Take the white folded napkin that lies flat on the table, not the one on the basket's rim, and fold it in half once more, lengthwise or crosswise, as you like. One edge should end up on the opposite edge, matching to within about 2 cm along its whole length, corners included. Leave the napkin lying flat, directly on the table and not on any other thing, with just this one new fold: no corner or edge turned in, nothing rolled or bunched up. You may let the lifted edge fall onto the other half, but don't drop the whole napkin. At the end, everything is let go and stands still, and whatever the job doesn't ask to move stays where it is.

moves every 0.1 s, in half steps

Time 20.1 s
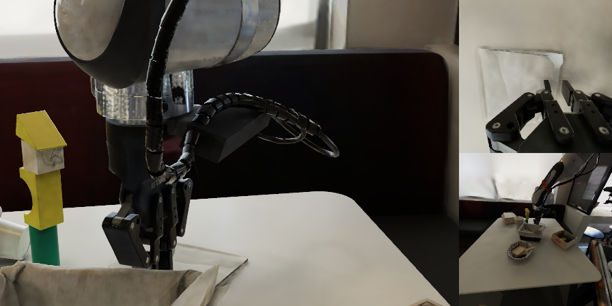C518 R482589407502600498462498407025e551453344

R498482502
R496464502
R499430508500500500516
R503398510500500500516
R514370527500500500539
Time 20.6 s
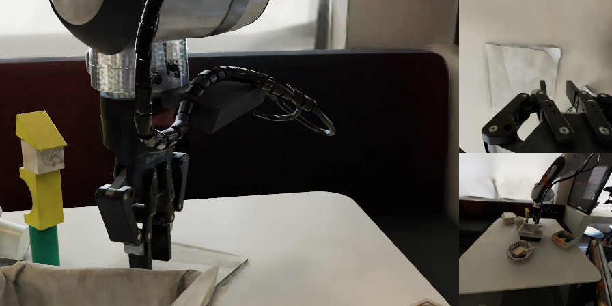C518 R481581408502600497462498408038e553451343

R525354542500500500530
R535346561502500500540
R542348572502498500540
R534394551502498500534
R522442528500496498525
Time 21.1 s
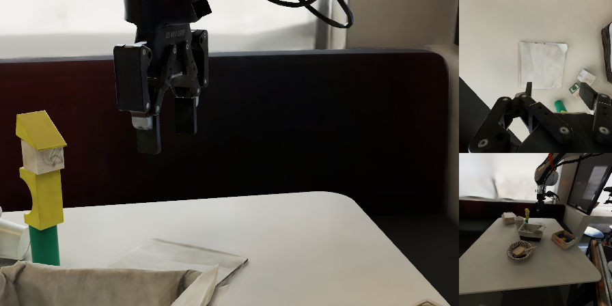C518 R486555419501600497460498408078e560443340

R511482507500496498516
R504502500500496498506
R502506500
R502504500
R502504500
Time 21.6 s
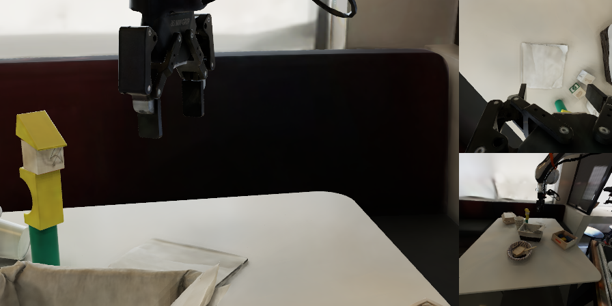C518 R486554419501600497461497408089e561442340

hold
hold
hold
hold
hold
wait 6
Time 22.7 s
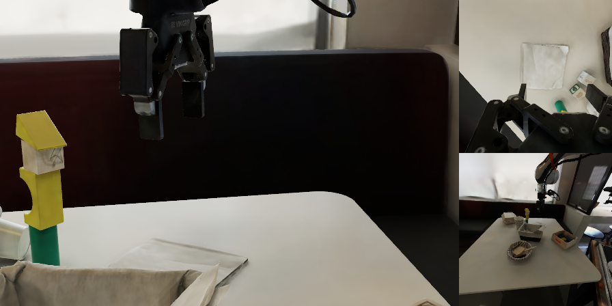C518 R487554419502600497462498407089e561442340

hold
hold
hold
hold
hold
